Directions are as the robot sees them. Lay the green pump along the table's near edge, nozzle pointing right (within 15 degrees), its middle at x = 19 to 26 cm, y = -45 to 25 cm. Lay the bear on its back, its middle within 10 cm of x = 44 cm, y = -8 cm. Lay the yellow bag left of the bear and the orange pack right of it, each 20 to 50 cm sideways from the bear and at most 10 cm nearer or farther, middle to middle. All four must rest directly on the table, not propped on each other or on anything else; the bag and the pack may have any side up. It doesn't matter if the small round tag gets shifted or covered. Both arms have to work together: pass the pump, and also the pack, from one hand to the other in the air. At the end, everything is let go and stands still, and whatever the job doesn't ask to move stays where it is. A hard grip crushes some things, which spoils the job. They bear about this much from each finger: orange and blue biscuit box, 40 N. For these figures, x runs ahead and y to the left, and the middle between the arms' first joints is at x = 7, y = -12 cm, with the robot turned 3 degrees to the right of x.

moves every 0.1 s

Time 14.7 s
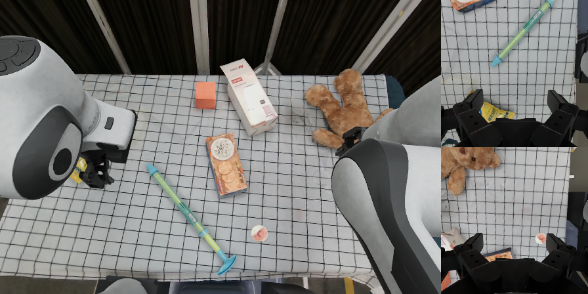C568 R570637288500600501496501400085e564554168 L448640296498600499492499400085e438553179

L504511501500506500471
L507522502500512500471
L514543505500522499475
L520562506500530499484
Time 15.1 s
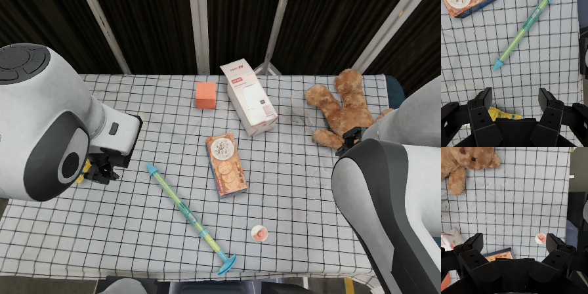C568 R570637288500600501496501400085e564554168 L450645297499600501479500402059e437552181

L524574506499535499494
L524580505499537499500
L523582506499537500500
L522582506499537500500
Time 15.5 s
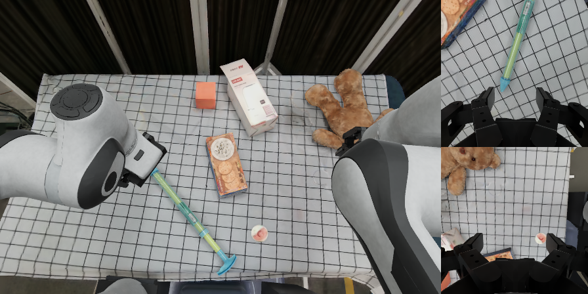C568 R570637288500600501496501400085e564554168 L457667299500600502446502416056e436548195

L517582505499530500500
L513581505499523500500
L507566503498514501500
L503552502498508501500
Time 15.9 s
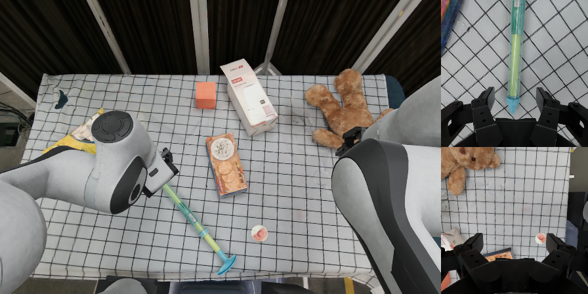C568 R570637288500600501496501400085e564554168 L461687299501600501429501430056e440545215

L502532502499505501500
L501517503
L501507504
L502503504
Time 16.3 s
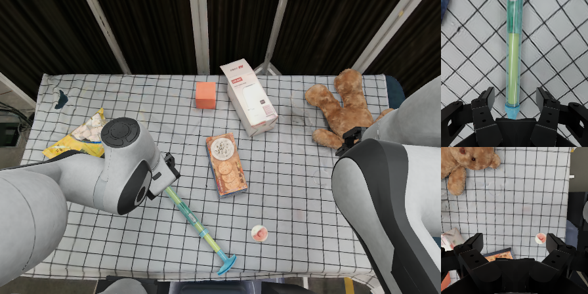C568 R570637288500600501496501400085e564554168 L461693299500600500428500431056e442546223

L502502504
L501503503
L501503502
L500503501
